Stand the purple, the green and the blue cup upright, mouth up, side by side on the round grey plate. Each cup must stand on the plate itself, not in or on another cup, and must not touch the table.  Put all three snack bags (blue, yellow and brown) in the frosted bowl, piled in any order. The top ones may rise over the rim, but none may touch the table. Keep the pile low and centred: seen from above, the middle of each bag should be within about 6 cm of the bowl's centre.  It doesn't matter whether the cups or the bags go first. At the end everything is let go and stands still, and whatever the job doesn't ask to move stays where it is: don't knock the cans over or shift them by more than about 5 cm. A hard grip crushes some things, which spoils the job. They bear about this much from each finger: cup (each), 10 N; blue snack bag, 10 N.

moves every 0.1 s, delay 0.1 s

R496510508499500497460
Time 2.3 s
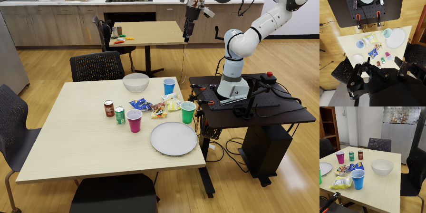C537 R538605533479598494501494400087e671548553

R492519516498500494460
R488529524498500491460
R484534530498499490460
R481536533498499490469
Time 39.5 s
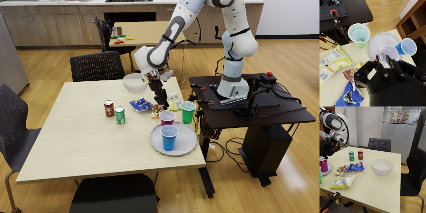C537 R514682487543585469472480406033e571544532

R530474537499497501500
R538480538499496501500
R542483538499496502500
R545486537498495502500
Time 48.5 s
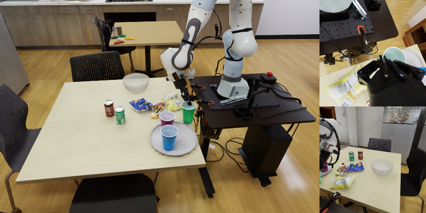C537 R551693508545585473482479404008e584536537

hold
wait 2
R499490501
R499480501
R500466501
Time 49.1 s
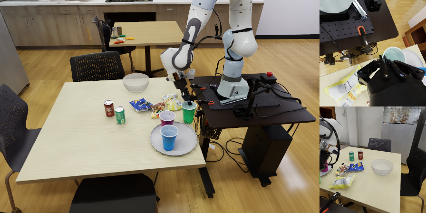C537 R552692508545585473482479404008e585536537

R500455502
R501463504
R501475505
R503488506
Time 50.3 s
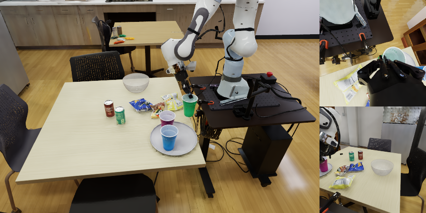C537 R552680508545586473482480404008e597531541

hold
hold
R498501499
R498501499
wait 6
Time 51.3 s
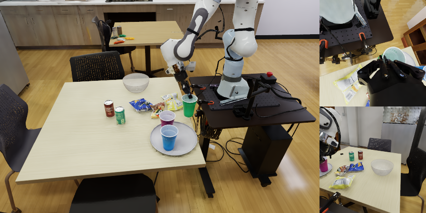C537 R551681508545585473482480404008e596531541

hold
R498497488500499501500
R496495476500498501500
R493491465500497500500
R492489457499497500500
R491488454499497500500
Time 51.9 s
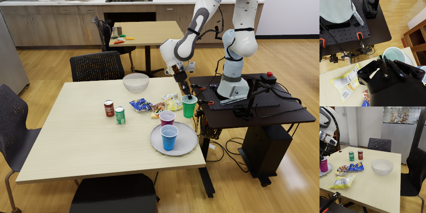C537 R550678501545586476485480403008e596532539

R491488453
R491489452499498499500
R491489452
R491493451498499499500
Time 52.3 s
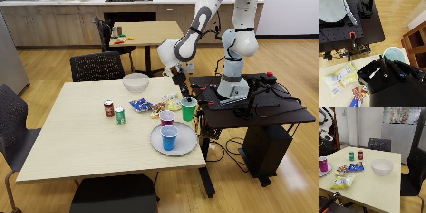C537 R547674489546586478489481402007e594532536

R491496450498499499500
R491505452498498499500
R492513453498498499500
R494525463498499499500
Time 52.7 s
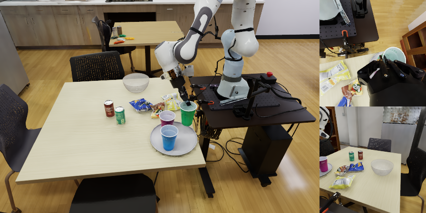C537 R545673479546586480492481402007e591534533

R495533472498499499500
R495532481
R495531486497501500500
R495526489497501501500
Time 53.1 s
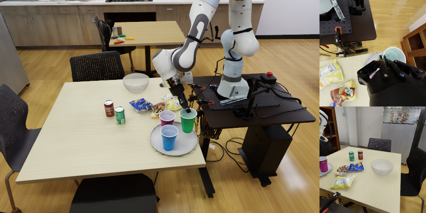C537 R545681473549585482494482402007e583538528

R495522490496501502500
R496519490496501502500
R497516491496501502500
R497514491497501503500
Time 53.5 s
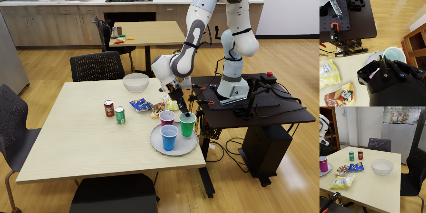C537 R544686472550585482494482402007e579541526

R497513491497501503500
R498513491497501503500
R498512492497501502500
R498509492497501502500
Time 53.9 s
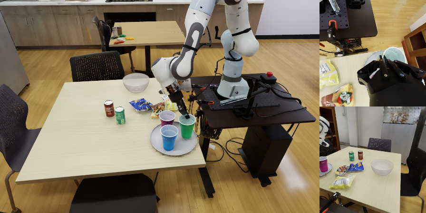C537 R544690472549585482494482402007e577542525

R497507492496501502500
R497505492496501503500
R497504493497501503500
R498503493497501503500
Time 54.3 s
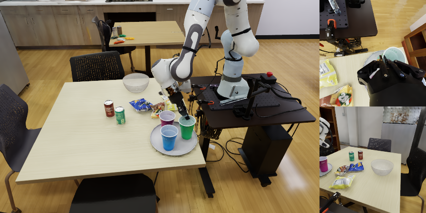C537 R544691472550585482494482402007e576543525

R498503493497501503500
R499503495497501502500
R501502498
R502502500
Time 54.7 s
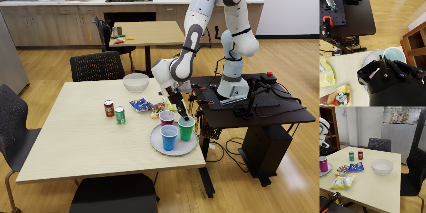C537 R543691470548585479494479402007e576543525

R502501501
R502500502
R502499501
R501499501
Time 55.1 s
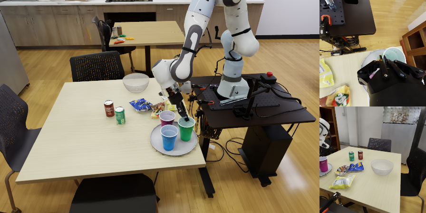C537 R543692470548585478494479402007e575543524

R501498501
R500498501
R500498500
R500498500
R500498500
R500498500
R500498500
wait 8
R500500500501500500525
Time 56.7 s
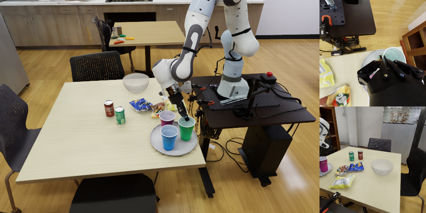C537 R543691470547585478494479402007e576543525

R500500500501500500525
R500500500501500500523
R500500501501500500513
hold
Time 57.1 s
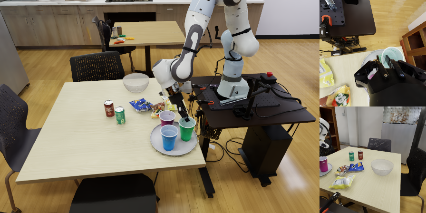C537 R544691470547585478494479402033e576543525

hold
hold
hold
hold
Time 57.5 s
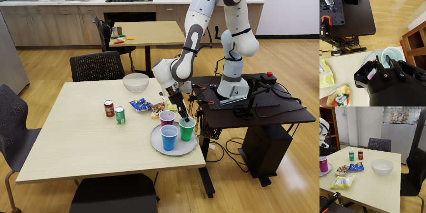C537 R544691470547585478493479402033e576543525

hold
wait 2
R494489504
R488478507
R481468510500499501500
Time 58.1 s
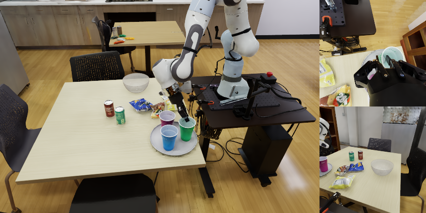C537 R542690471547586479494480402033e577542525

R478460511
R474465518501497504540
R471472524502495506540
R470483531503494508540
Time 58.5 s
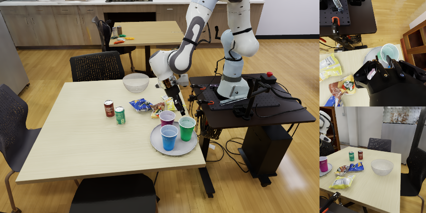C537 R535681475542589481497481402045e582539528

R471490534504493508540
R471496536503493509532
R471500536503492510523
R470504536502492511513
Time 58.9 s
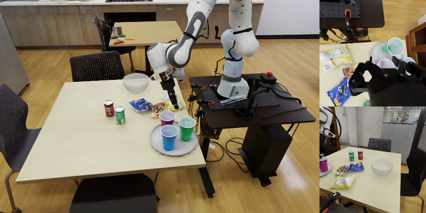C537 R526678485534593488505486401084e584537531

R470506537502492512500
R471509538502492512500
R472510539502492512500
R472511539502491512500
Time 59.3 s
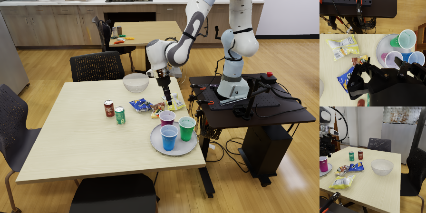C537 R517680496523597493512490401087e584537533

R473512538502491512500
R473515537502492512500
R475517535502492512500
R482515527502494508500
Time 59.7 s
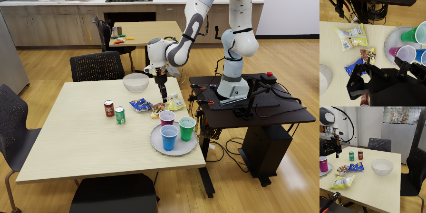C537 R509682506511599497519495402087e583537534

R485519522501494507500
R486521517501494506500
R486524516501494506500
R488524515501495505500
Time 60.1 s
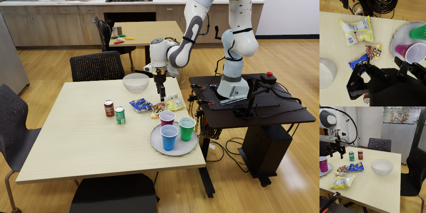C537 R506685511504600499522498402087e582537535

R491519512501496503500
R493518509501497502500
R494517506500497501500
R495518505500497501500
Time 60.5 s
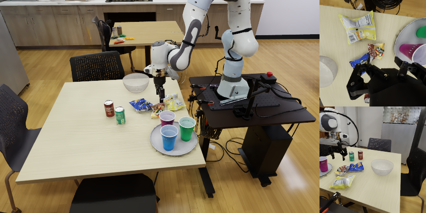C537 R504688513501600500524500403087e580538534

R496519505
R496519505
R496519505
R496516504
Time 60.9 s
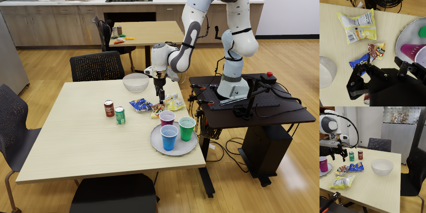C537 R504691513500600500524500403087e578539534

R496513504
R495510504
R495509504
R495508504
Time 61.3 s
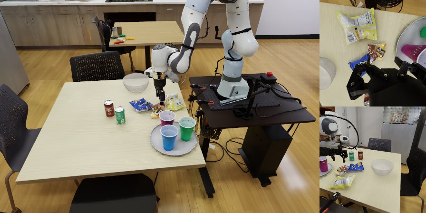C537 R504693513500600500525500403087e577540533

R495508503
R496506501
R496504498
R497501497
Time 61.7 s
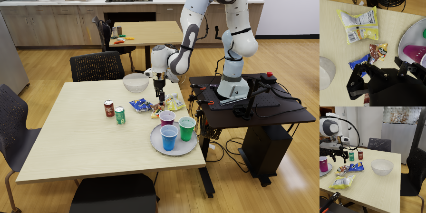C537 R504695515500600500526500403087e575541534

R498500497
hold
hold
hold
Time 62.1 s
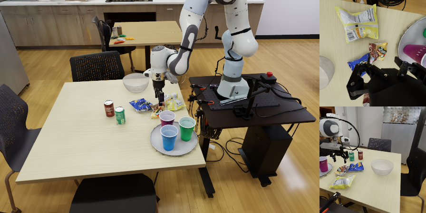C537 R503695514500600500526500404087e574542533

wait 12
R502512501
R502525501
R501536501
R499544501
R497543500
R494539499
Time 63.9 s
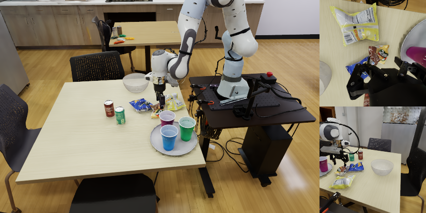C537 R505704515501600500525500403087e569546532

R491531499
R490524498
R491516498
R492510498
